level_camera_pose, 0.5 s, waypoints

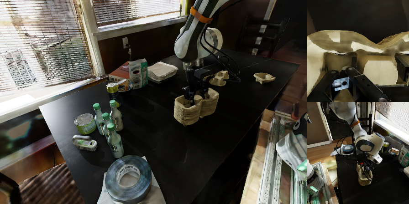R 201 439 594, 18 95 -24, -86 3 -52, 63. Camera 540, -2 58 81, 100 4 0
R550610399518595476414503448063

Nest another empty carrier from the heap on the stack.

R550612399516595475414501448074
